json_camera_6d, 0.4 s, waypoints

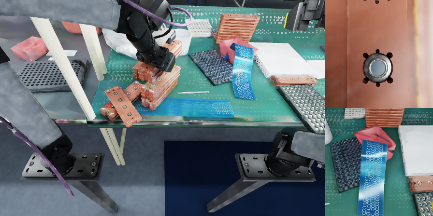R 390 -228 435, -1 -30 95, 100 3 2, 93. L -7 -155 573, 30 17 94, 84 42 -34, 60. Camera 498, 3 -64 -77
{"right": {"position": [0.390, -0.228, 0.435], "rotation": [0.033, -0.954, -0.298, 0.999, 0.030, 0.016], "gripper": 0.093}, "left": {"position": [-0.007, -0.155, 0.573], "rotation": [0.454, -0.891, 0.013, 0.838, 0.422, -0.345], "gripper": 0.060}}

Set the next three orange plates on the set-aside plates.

{"right": {"position": [0.390, -0.229, 0.435], "rotation": [0.033, -0.954, -0.299, 0.999, 0.030, 0.016], "gripper": 0.093}, "left": {"position": [-0.008, -0.126, 0.608], "rotation": [0.494, -0.861, 0.117, 0.838, 0.437, -0.326], "gripper": 0.019}}
